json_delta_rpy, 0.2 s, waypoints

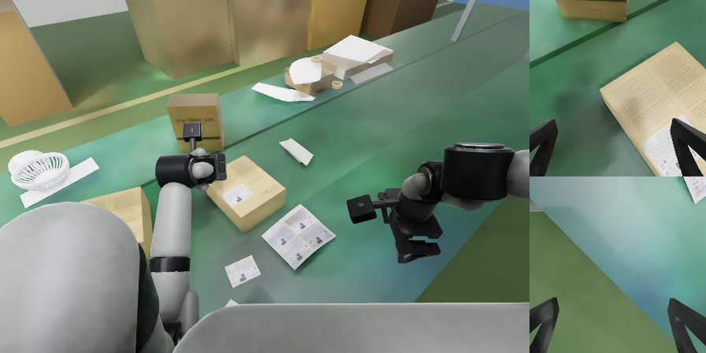R 339 -197 234, -4 -3 -100, 100 -4 -3, 89. L 581 233 202, 74 7 -66, 10 -100 0, 90. Base. Camera 63 59 693, 70 1 -71, 0 -100 -1

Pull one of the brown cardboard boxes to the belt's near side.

{"left": {"position": {"x": 0.0, "y": 0.2, "z": 0.1}, "grip": 0.99}, "base": {"forward": 7.4, "left": 6.0, "turn_left": 0.0}}
